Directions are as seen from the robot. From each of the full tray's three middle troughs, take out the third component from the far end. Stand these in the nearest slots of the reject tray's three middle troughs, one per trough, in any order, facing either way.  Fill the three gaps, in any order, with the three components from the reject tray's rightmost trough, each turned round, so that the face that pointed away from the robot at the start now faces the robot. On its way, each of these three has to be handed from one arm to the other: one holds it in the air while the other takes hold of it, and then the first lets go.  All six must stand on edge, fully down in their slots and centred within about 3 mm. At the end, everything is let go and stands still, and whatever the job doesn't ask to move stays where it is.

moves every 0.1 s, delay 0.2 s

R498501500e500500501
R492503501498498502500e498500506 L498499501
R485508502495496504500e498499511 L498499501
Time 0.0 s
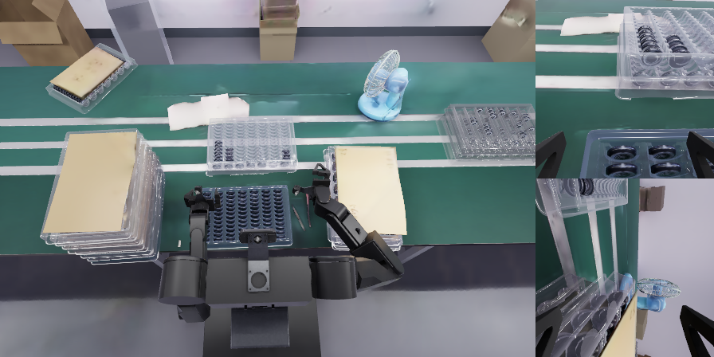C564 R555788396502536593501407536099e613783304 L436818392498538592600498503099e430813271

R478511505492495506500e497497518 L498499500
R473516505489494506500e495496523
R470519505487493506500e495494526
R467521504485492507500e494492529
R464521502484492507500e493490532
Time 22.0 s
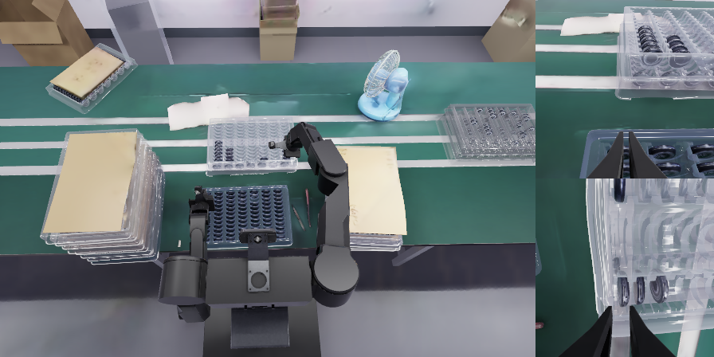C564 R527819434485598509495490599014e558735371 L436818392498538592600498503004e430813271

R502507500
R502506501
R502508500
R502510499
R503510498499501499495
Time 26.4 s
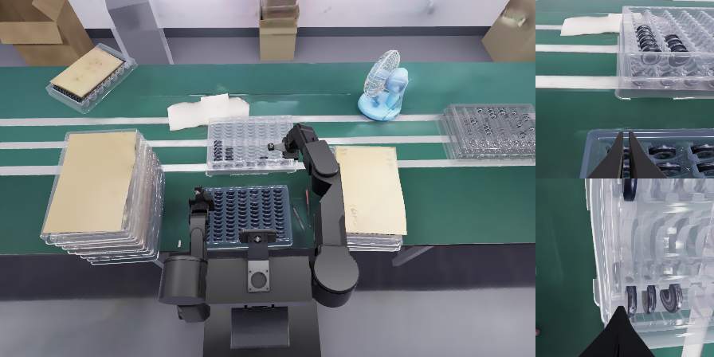C564 R526821434485598508496491599000e553736372 L436818392498538592600498503004e430813271

R500496503
R500496503
R500496503
R500497503
R499497502
R501497502
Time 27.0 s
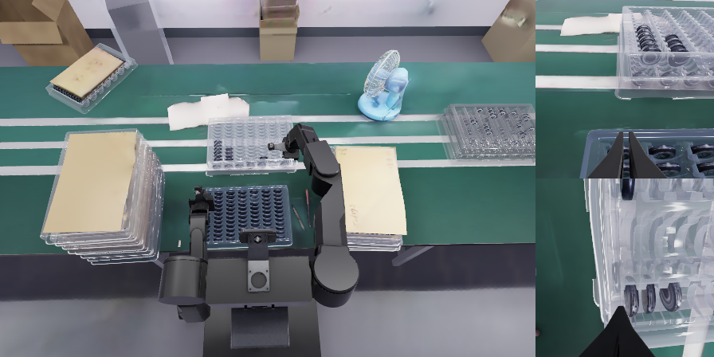C564 R527821435486599509495491599000e554736371 L436818392498538592600498503004e430813271

R500498501
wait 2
R499494501
R499490502
R498482502
R500478502
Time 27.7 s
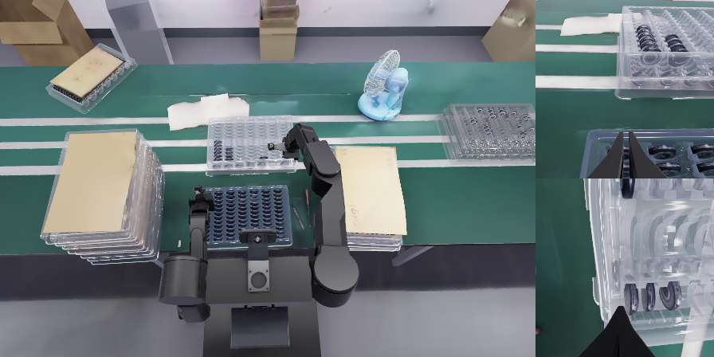C564 R527820435487599509495491599000e555736371 L436818392498538592600498503004e430813271

R497482501501501504500
R494489500500500504500
R491493497499500505500
R494492499500501503500
R491490499500500505522
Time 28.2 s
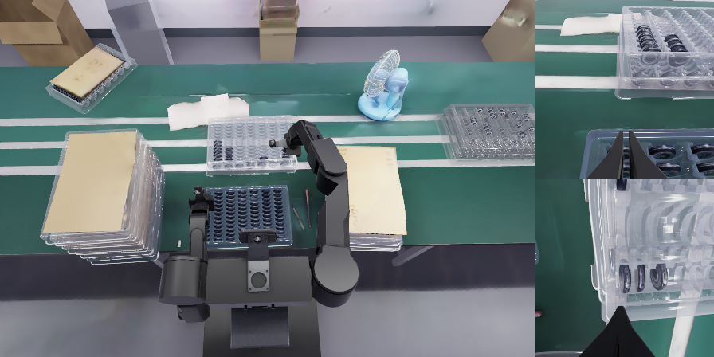C564 R529815435490599510494490599000e559734371 L436818392498538592600498503004e430813271

R495491499499501504522
R496490499499502504515
R495491499499501504500
R496493498499501504493
R496495498500501503495
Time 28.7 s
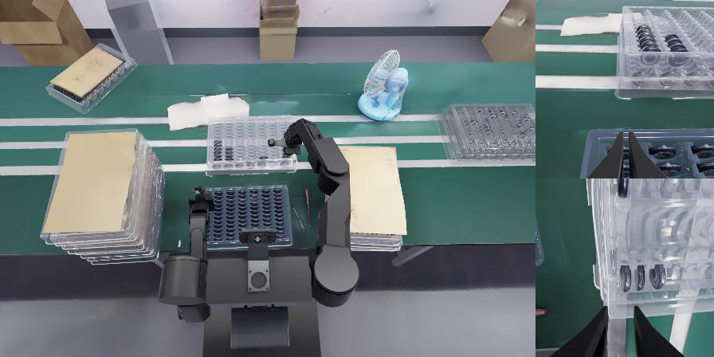C564 R528812435490599510494490599022e561733371 L436818392498538592600498503004e430813271

R494500498500501504495
R495505498499501504500
R495507498498501504500
R499509498
R502511498
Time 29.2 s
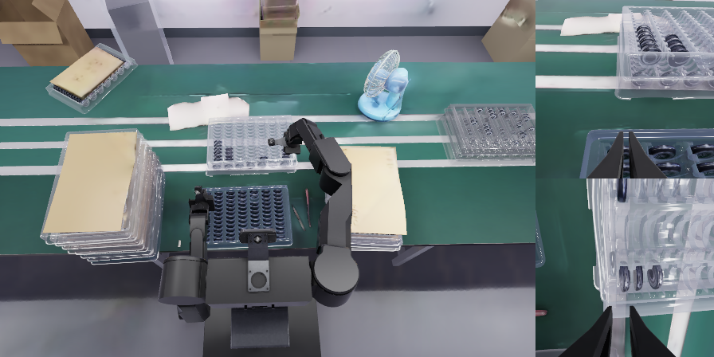C564 R527811435486598510494489599014e562733371 L436818392498538592600498503004e430813271

R501514497
R501512497
R503508498
R503505499
R503505499
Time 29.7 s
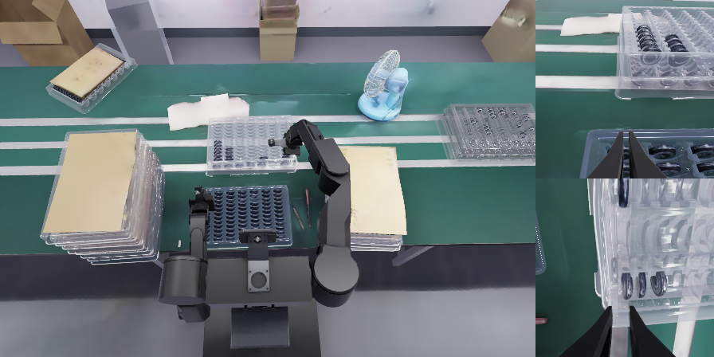C564 R527813435484598509495490599014e561734371 L436818392498538592600498503004e430813271

R502505499
R502505499
R500503499
hold
hold
hold
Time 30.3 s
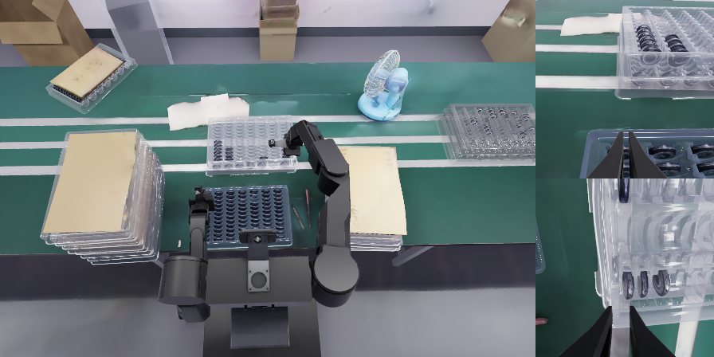C564 R527815435485598509496490599014e559734371 L436818392498538592600498503004e430813271

R499503502
R498506504
R500506504
R501505502
R505506501
R506507500
R503508499
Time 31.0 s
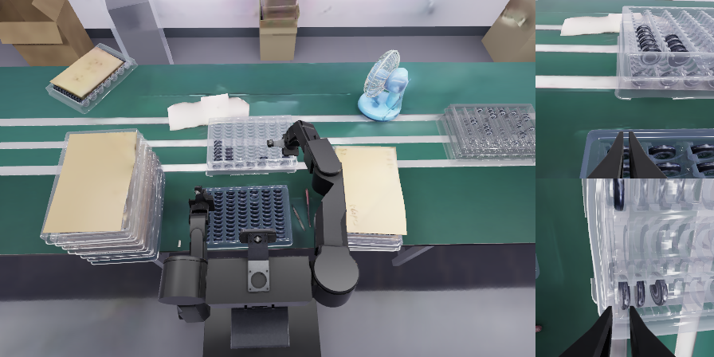C564 R526817436485598509496490599014e554735372 L436818392498538592600498503004e430813271

R501505500
hold
hold
R503499500
R503499500
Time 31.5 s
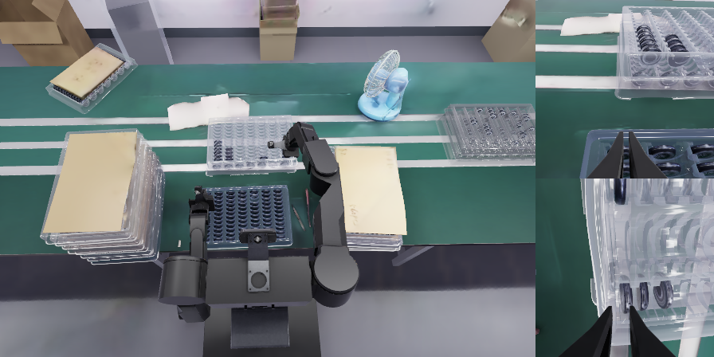C564 R526819436485598509496490599014e552735372 L436818392498538592600498503004e430813271

hold
R498499500
hold
hold
hold
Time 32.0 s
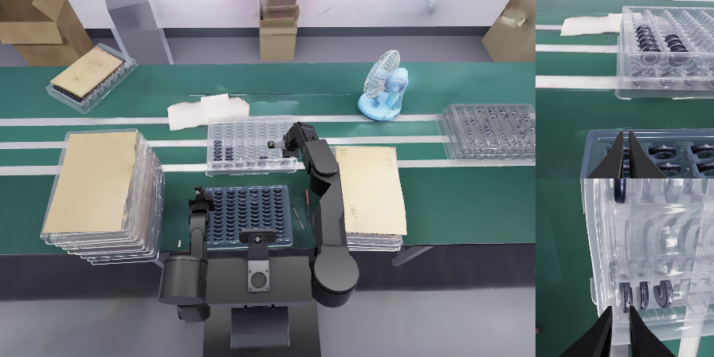C564 R526819436485599509496490599014e552735372 L436818392498538592600498503004e430813271

R500502501
R500504501
R504507501
R502509500
R501510500
R502511500
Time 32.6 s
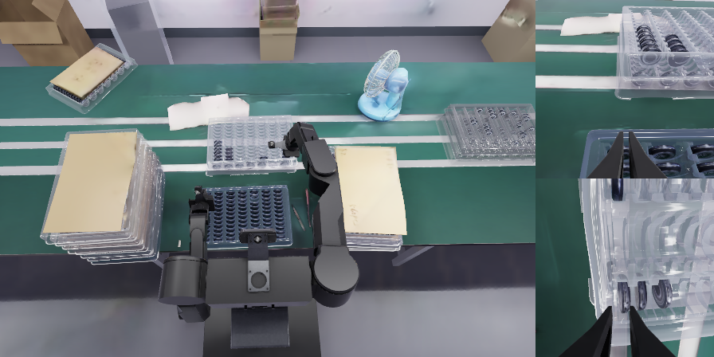C564 R527820436484598509496490599014e550736372 L436818392498538592600498503004e430813271

R503509500e486505500
R503509498500501498495
R501509496499502501495
R499506496499501502495e498503500
R499503497499501502495e496501500
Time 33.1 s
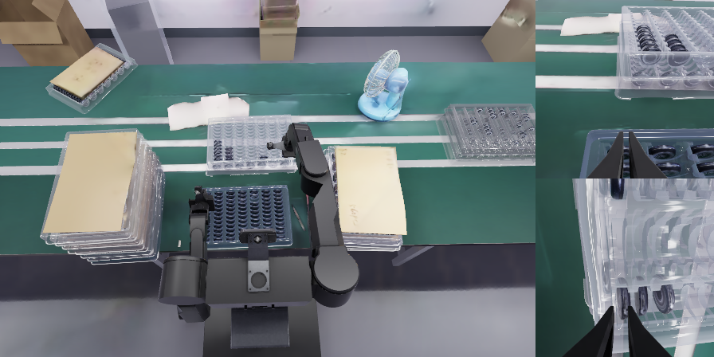C564 R527823437488599510494489599009e544736372 L436818392498538592600498503004e430813271

R503503497499498499495
R501502499499499499495
R502502499499501499506e502503500
R504503501e506502500
R487500496499504510500
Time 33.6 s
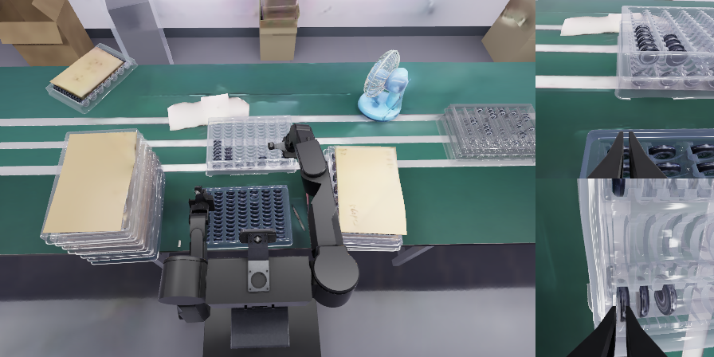C564 R530823437493599511491489599008e545737372 L436818392498538592600498503004e430813271

R494497495499501505500
R493498495498500508500e507495500
R489498497499499505500e489493502
R498498500500497498500
R494498499
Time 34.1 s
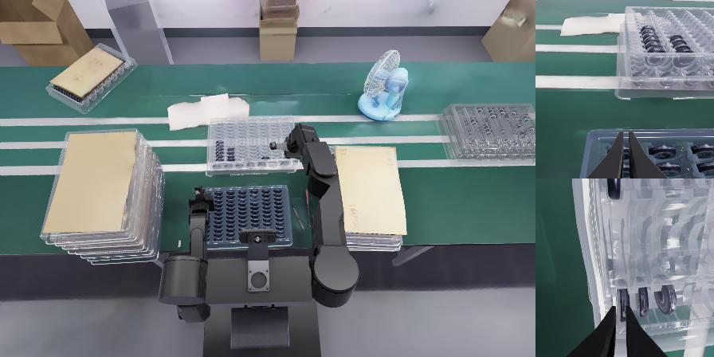C564 R529823436487599510497489599008e551737371 L436818392498538592600498503004e430813271

R494497500
R492497500e499501500
R494497501
R495499501
hold
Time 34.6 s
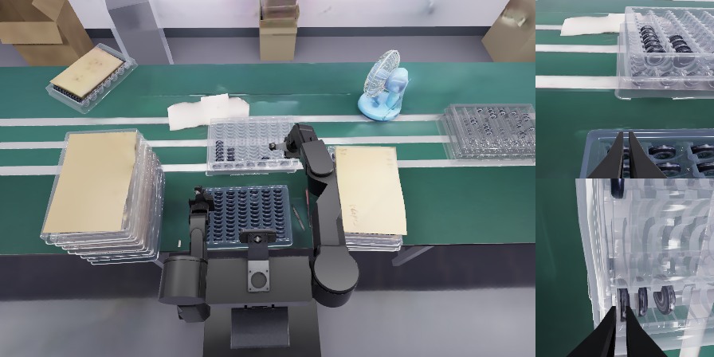C564 R528822436486598510496490599008e549736372 L436818392498538592600498503004e430813271

hold
hold
hold
hold
hold
hold
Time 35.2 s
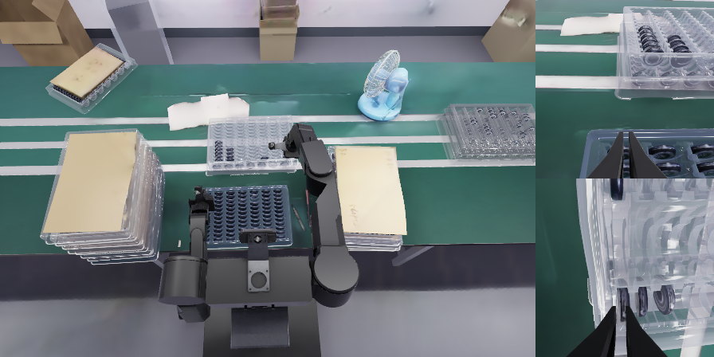C564 R527822436485598509496490599008e548736372 L436818392498538592600498503004e430813271

hold
hold
L501499502501500501500e500500502
L505494508503501503500e499500508
L511489516505503506500e497500516
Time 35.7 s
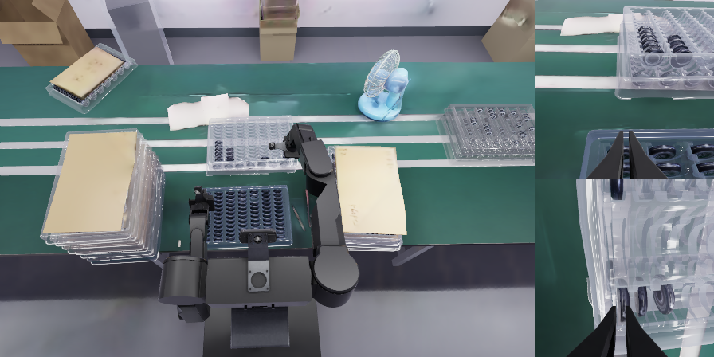C564 R528822436486599509495490599008e548736372 L436818392498538592600498503004e430813273

L519480526509504509500e496500526
L524472533512505512500e494499534
L531468535514507515500e493497540
L538461537517508519500e492495545
L545454537520510521500e491491550
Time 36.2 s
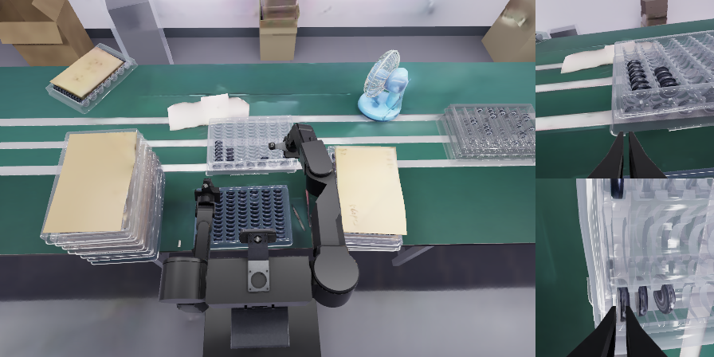C564 R528822436486599509495490599008e548736372 L445805404499519598599517498004e428812285

L553447534523512523500e491487554
L560444528526512526500e491483557
L568443521529514528500e492478559
L575445511531516532500e492473560
L578451501533516534500e492467559
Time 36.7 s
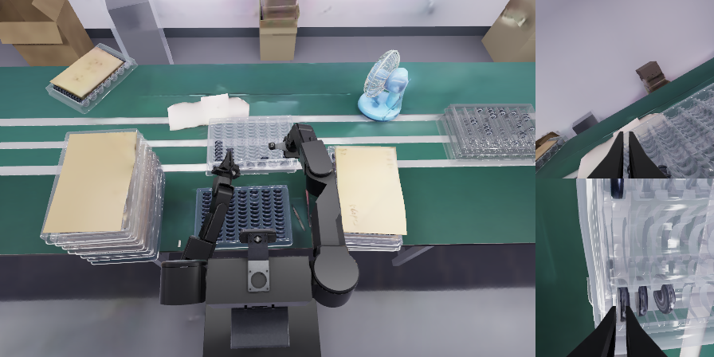C564 R528822436486599509495490599008e548736372 L473774419520475595580560499004e424805310

L580461490535518535500e492462558
L580476481535520538500e493458555
L574495475536520541500e493454551
L563514473536520542500e494450547
L549533476534519545500e494447542
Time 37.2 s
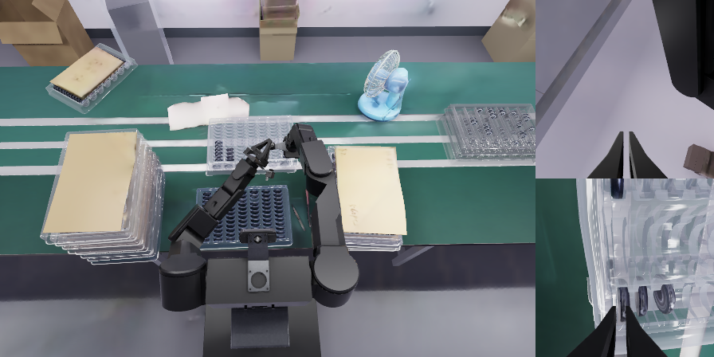C564 R528822436486599509495490599008e548736372 L515753410573454550532588534004e421787338

L531549483533517546500e494446537
L511559491531517546500e495445532
L492567503529515548500e496445527
L471567515527512547500e496447522
L453562525524510546500e495449517
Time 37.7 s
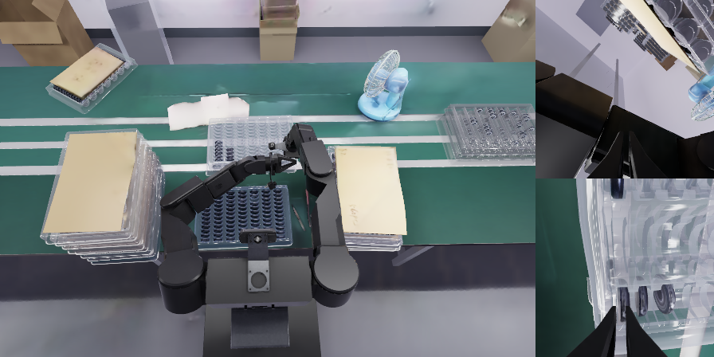C564 R528822436486599509495490599008e548736372 L531776398599517503488558581004e418761357

L440553534522507544500e496451513
L432541539520505541500e497455510
L427529540517504539500e497459506
L428518539514501534500e497465504
L434508536512500528500e497470502
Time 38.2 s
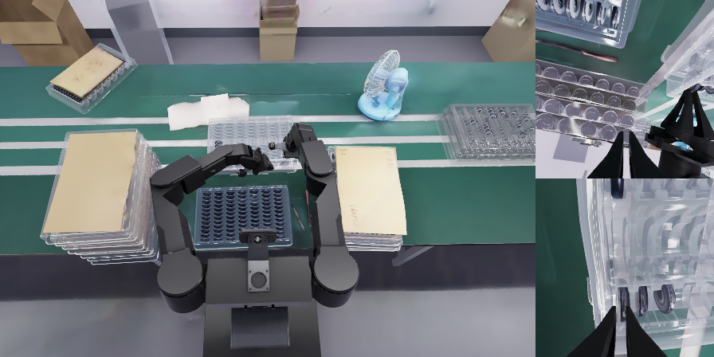C564 R528822436486599509495490599008e548736372 L503802411558581507479507597004e417738364

L443503530510500523500e497476501
L456500523507499517500e498483500
L472499514504498510500e499490500
L486500508502498505500e499495500
L492500504
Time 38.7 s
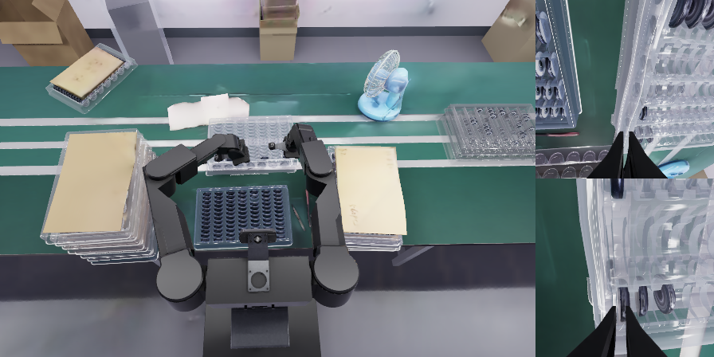C564 R528822436486599509495490599008e548736372 L480804422527594519482486597004e417727365

L494500504
L494500504
L494500504
L494500504
L496499503
L497499502
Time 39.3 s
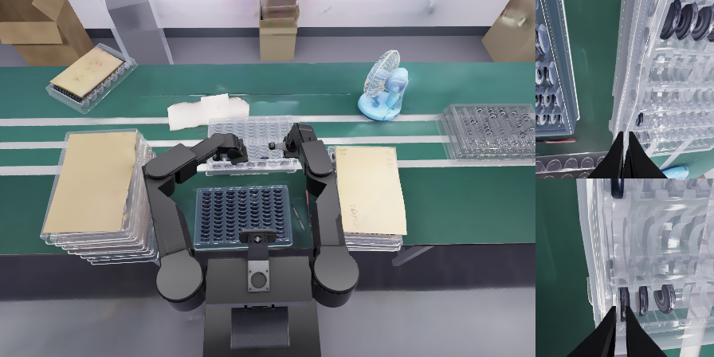C564 R528822436486599509495490599008e548736372 L479804422525595519481486597004e416727365

L498500501
L498500501
hold
hold
hold
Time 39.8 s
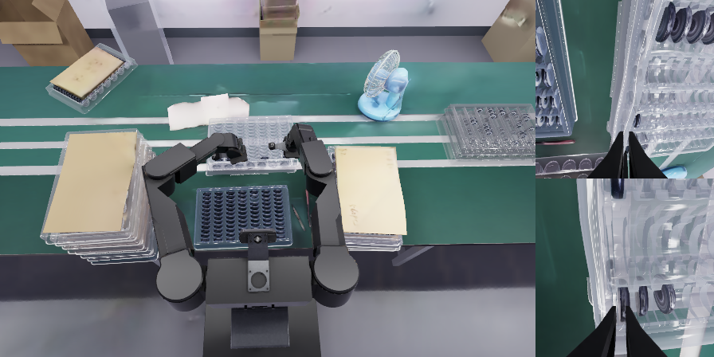C564 R528822436486599509495490599008e548736372 L479804423525595519481485597004e418726365

hold
L502508512
L503515524
L506522531
L510526529
L505527522
L500526518499497501500
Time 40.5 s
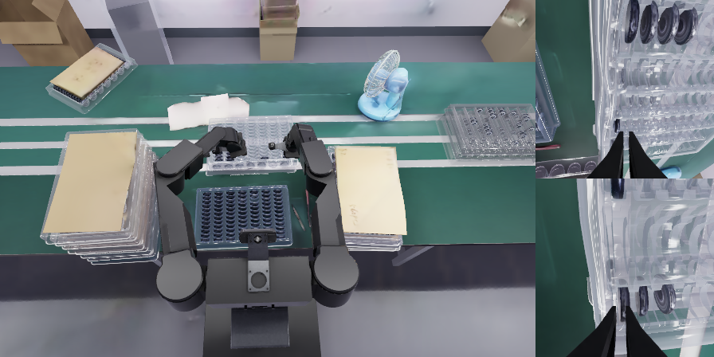C564 R528822436486599509495490599008e548736372 L479808434525595520483484597004e429729368

L500526515
L501526508
L502524501
L502520497e524510498
L500518499e525510497
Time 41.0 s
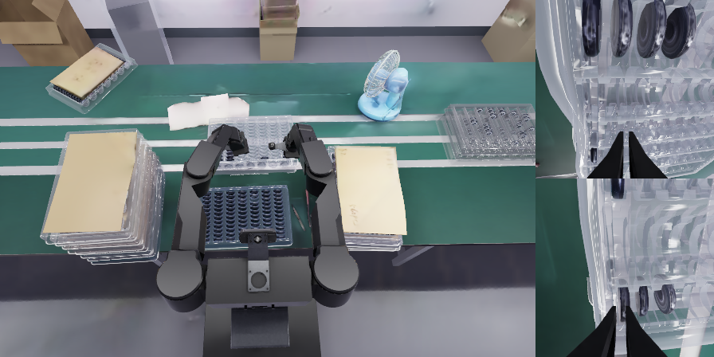C564 R528822436486599509495490599008e548736372 L479819440525595520481484597004e447735370

L502512498
L511506497499498496500
R500496501 L510503496499500497500
R500493503 L512502495499501497500
R499488504 L511502495499501497500
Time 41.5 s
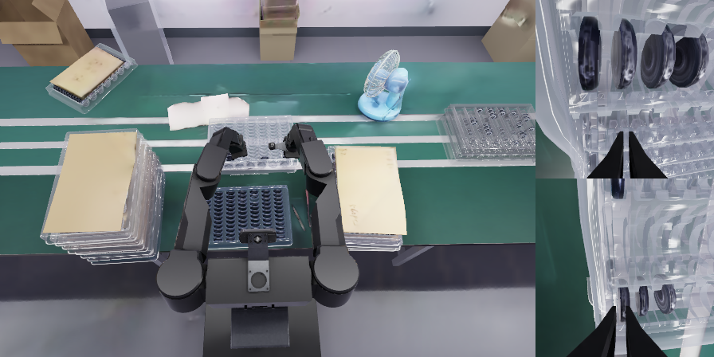C564 R528822436486599509495490599008e548736372 L476823441521595521481483597004e453738369

R500485505 L511502494498501497500e505500500
R496481504 L506502497e506500500
R491479501 L497504500501501503500
R491479499500500505500 L507499500500498497500
R493481499501500504500 L504501496
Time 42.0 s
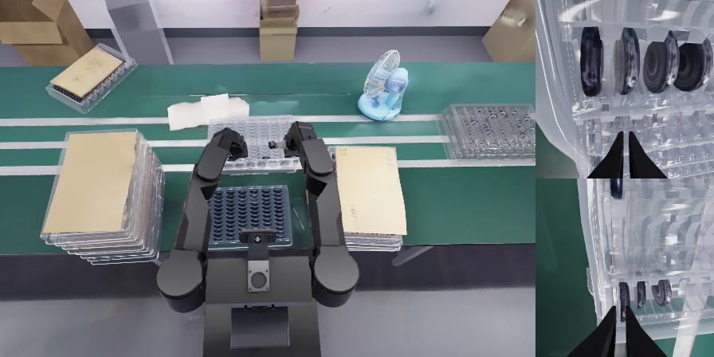C564 R529818436490599509495490599008e550735372 L478823440523595521481483597004e453738369

R488484499501499505500 Le504499500
R486489499500498506500 L498498502e508499500
R488492500500499504500 L491498503501502505500
R491492501500499503500 L503492506
R491492501500500504500 L506491505
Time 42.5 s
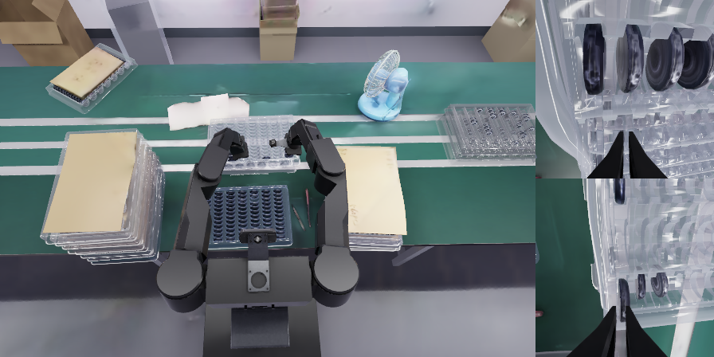C564 R530815436490599509495490599008e557734371 L477823440522595520482484597004e454738369

R494492502 L506491506
R493493502 L503494506e515501498
R493494501 L501496505e510501498
R496497501 L495500504501500504500
R498500499 L504498502
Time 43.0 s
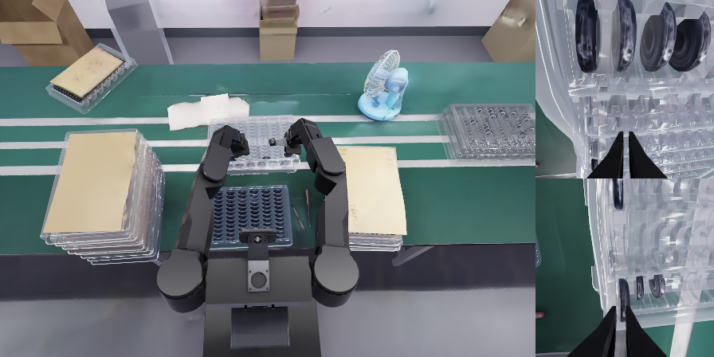C564 R528813436487599509496490599008e557733372 L478821441523595520482484597004e458738369

L506499501
L506500501e499500500
R497500499 L502501500e498499500
R498500499
hold
